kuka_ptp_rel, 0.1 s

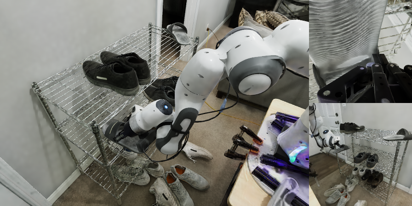R joints 34 69 -7 -94 -5 204 40, 658 366 -83, 57 30 -76, -10 95 29, 6. Camera 205 672 659, 43 -58 -69, -79 -62 2

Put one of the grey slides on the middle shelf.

PTP_REL {A1 -0.12, A2 0.49, A3 0.17, A4 0.75, A5 0.21, A6 -0.39, A7 -0.41}
GRIP(0.0)
